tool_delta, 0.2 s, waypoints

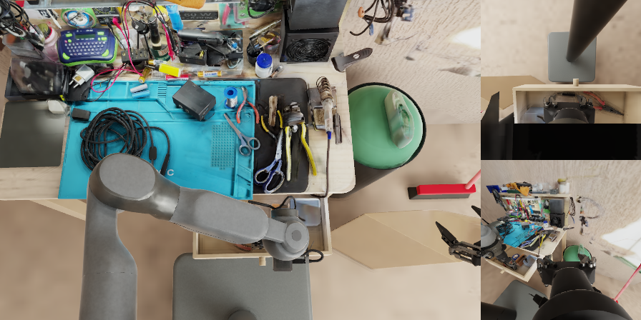R 464 865 129, -32 58 75, 92 -1 39, 89. L 88 1136 92, 0 100 0, -100 0 -3, 73. Camera 1074, 0 96 28, 100 0 0

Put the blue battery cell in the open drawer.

L500500492500500500499
